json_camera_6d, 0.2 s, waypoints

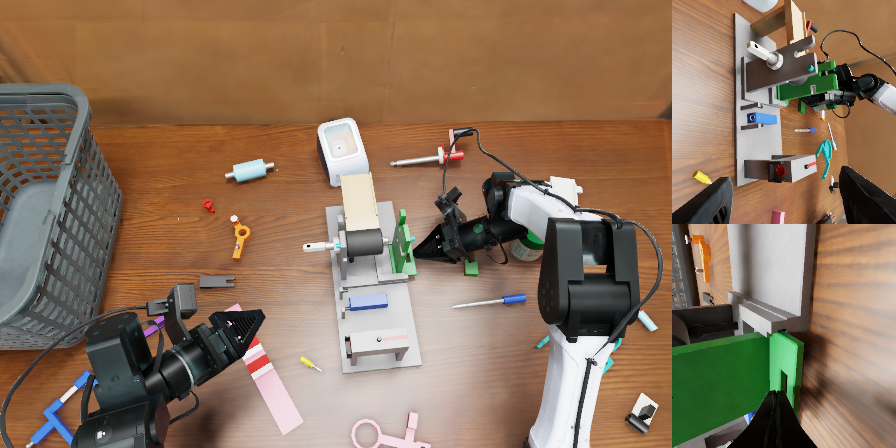R 162 55 906, -83 32 45, 54 34 76, 0. L -129 147 678, 64 -35 69, 53 -45 -72, 60. Camera 866, -1 -48 -88
{"right": {"position": [0.162, 0.055, 0.906], "rotation": [-0.087, -0.884, 0.459, 0.545, 0.344, 0.765], "gripper": 0.000}, "left": {"position": [-0.129, 0.147, 0.678], "rotation": [-0.559, -0.822, 0.104, 0.531, -0.452, -0.717], "gripper": 0.060}}

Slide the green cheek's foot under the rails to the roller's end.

{"right": {"position": [0.147, 0.059, 0.906], "rotation": [-0.089, -0.871, 0.482, 0.543, 0.363, 0.757], "gripper": 0.000}, "left": {"position": [-0.129, 0.147, 0.677], "rotation": [-0.559, -0.823, 0.106, 0.530, -0.452, -0.718], "gripper": 0.059}}
